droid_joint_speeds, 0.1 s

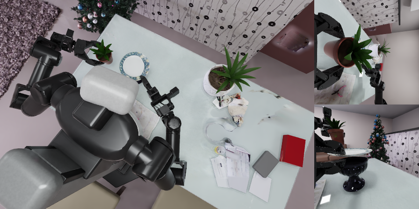R joints 7 -25 25 -115 -106 35 -14, 327 90 171, 37 89 -25, -8 -24 -97, 14. L joints 36 30 44 -125 23 18 -82, 290 308 251, 40 -82 -41, -90 -44 1, 78. Camera 52 -214 1199, 18 13 -97, 58 -82 0

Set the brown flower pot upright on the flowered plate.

[-0.03, 0.02, 0.06, 0.14, 0.11, 0.00, 0.18, 1.00, 0.00, 0.00, 0.00, 0.00, 0.00, 0.00, 0.00, 0.60]
